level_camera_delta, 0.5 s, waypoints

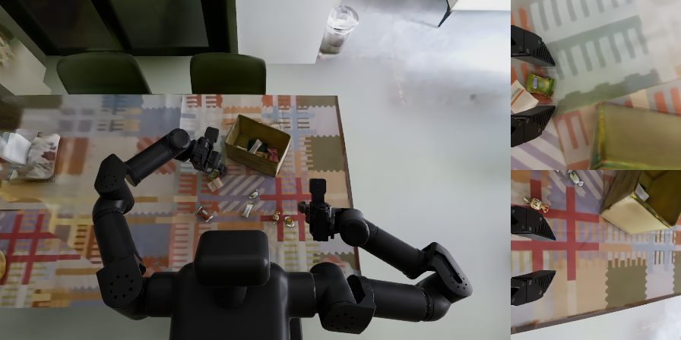R 223 1095 263, 5 90 43, 100 -5 0, 48. L -161 1221 438, 0 100 1, 96 0 -27, 64. Camera 1237, 1 94 34, 100 -1 0

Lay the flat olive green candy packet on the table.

R501499501500500500501 L499503499500500500486
